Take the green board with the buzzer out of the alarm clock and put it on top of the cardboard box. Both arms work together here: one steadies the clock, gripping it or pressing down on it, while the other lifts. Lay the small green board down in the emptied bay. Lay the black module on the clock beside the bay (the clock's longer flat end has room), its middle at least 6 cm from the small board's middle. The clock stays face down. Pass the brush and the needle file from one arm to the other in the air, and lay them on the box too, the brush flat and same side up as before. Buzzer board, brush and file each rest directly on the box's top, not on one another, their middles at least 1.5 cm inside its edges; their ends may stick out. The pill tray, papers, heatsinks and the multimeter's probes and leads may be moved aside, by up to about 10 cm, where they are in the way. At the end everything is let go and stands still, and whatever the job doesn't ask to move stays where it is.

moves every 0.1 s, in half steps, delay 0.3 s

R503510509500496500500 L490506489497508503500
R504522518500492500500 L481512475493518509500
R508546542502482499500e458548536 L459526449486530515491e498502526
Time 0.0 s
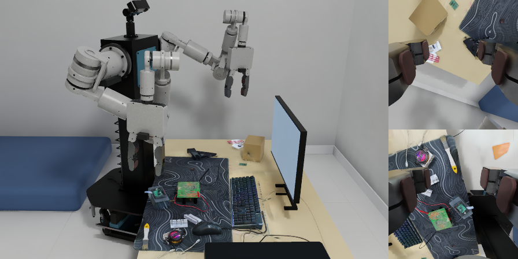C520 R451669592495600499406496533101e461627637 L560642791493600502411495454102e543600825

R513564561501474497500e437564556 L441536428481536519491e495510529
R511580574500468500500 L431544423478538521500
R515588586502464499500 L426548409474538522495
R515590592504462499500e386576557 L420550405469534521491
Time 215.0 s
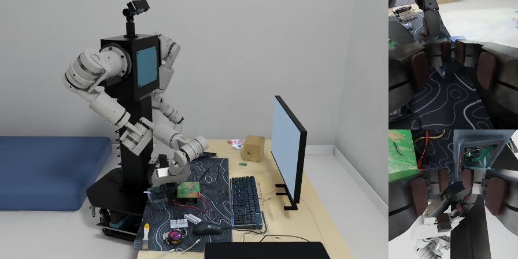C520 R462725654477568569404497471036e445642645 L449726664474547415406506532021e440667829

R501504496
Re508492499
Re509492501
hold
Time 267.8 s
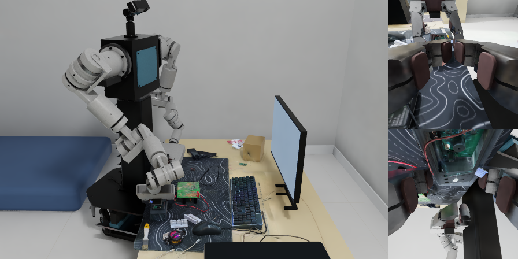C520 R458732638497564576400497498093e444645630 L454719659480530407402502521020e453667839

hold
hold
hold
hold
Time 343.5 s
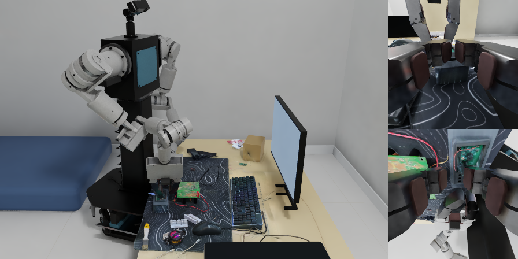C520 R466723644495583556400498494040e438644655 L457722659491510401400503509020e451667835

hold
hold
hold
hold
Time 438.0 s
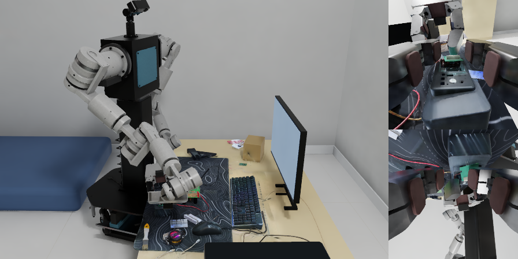C520 R469724623491557582400496492051e451634603 L460722629508508401401514493057e434665803

hold
hold
hold
hold
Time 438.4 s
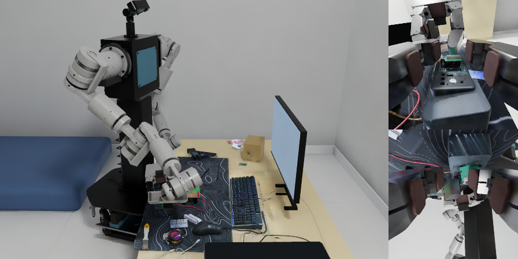C520 R469724623491557582400496492051e451634603 L460722629508508401401514493057e434665803

hold
hold
hold
hold
hold
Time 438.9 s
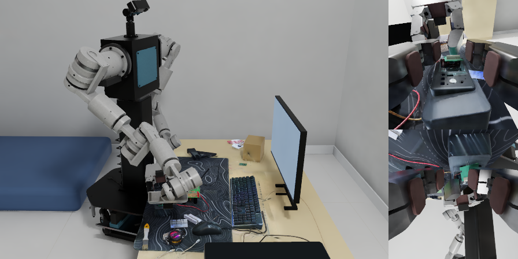C520 R469724623491557582400496492051e451634603 L460722629508508401401514493057e434665803

hold
hold
L500502500
L498504501
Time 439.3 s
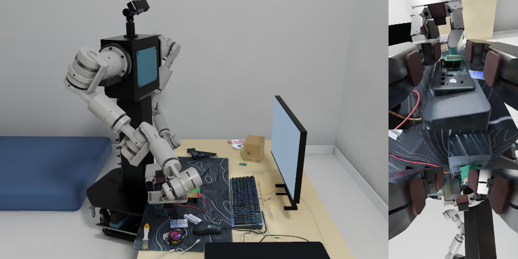C520 R469724623491557582400496492051e451634603 L460722629508508401401514493057e434665803

hold
L500504500
hold
L500504500
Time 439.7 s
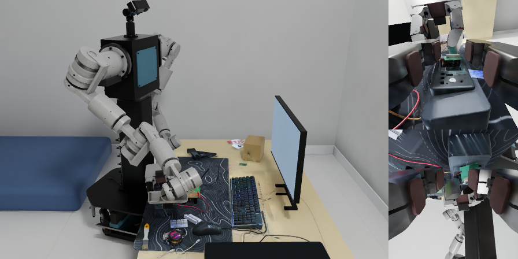C520 R469724623491557582400496492051e451634603 L460722629508508401401515493057e434665802

hold
hold
hold
hold
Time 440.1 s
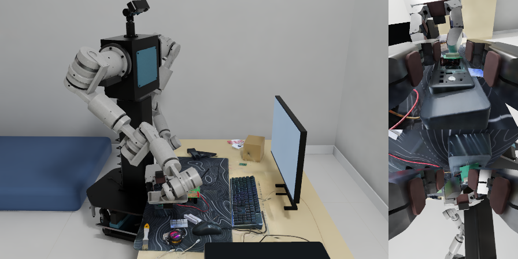C520 R469724623491557582400496492051e451634603 L460723629508508401401515493057e434665802

hold
hold
hold
hold
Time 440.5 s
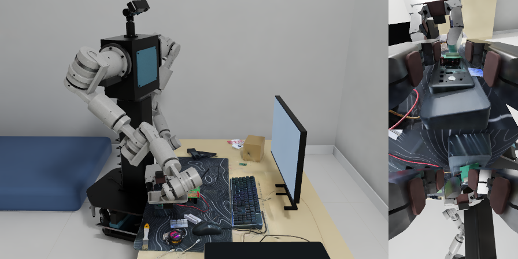C520 R469724623491557582400496492051e451634603 L460723629508508401401515493057e434665802

hold
hold
hold
L499502498
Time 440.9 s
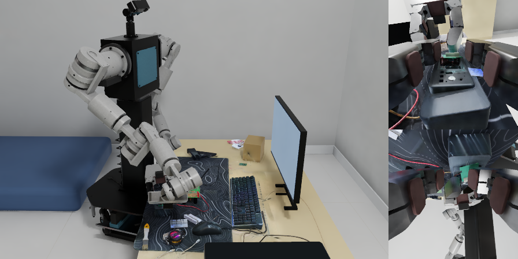C520 R469724623491557582400496492051e451634603 L460723629508508401401515493057e434665802

L499502496
L501504496
L501504496
L501504496
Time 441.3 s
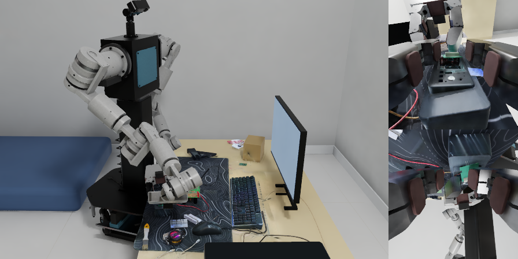C520 R469724623491557582400496492051e451634603 L460723629508508401401515493057e434664801

L502504495
L503502497
L504500499
L504500501500500500494
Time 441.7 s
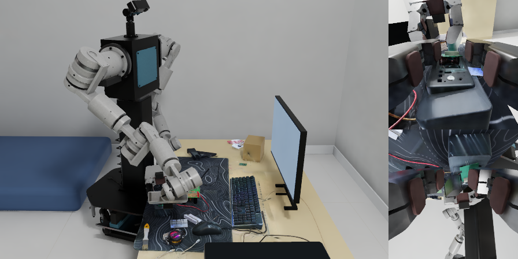C520 R469724623491557582400496492051e451634603 L460724628508509401401515493057e434664800

L504500501500500500494
hold
L502500499
hold
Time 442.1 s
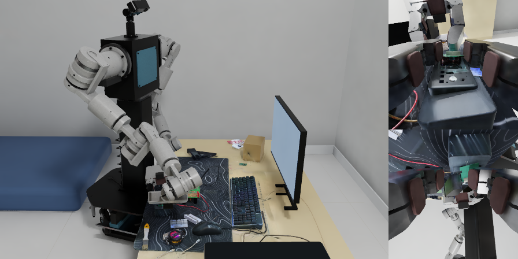C520 R469724623491557582400496492051e451634603 L461724628508508401401515493050e435664799

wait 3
L503502501
hold
L502502499500500500495
L502502499500500500495
hold
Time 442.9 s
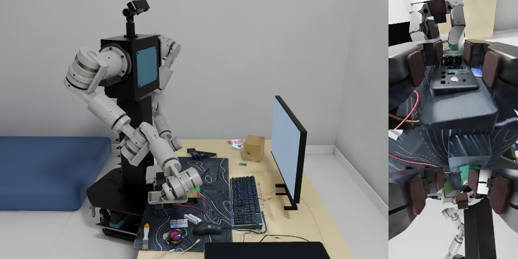C520 R469724623491557582400496492051e451634603 L461724628508508401401515493050e435664799

hold
L501502502500500500496
L501502502500500500494
L502502499500500500506
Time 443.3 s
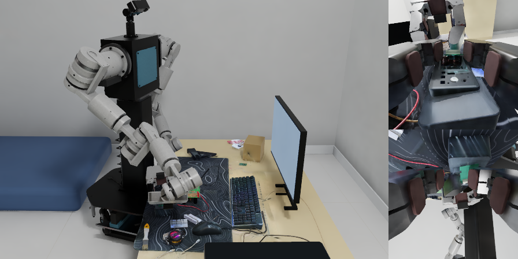C520 R469725623492557582400497492051e451634603 L461724628508508401401515493045e435664799

hold
L500500500500500500507
hold
hold
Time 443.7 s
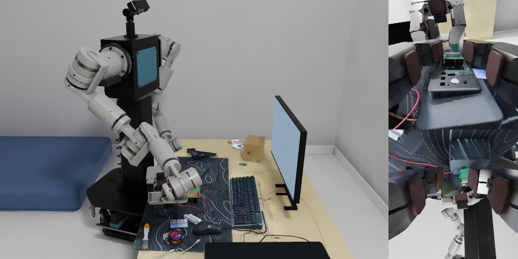C520 R469725623492557582400497492051e451634603 L462724628508508401401515493037e435664799

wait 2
R499498498
R499492498
R503492497
R502494495
R504498492
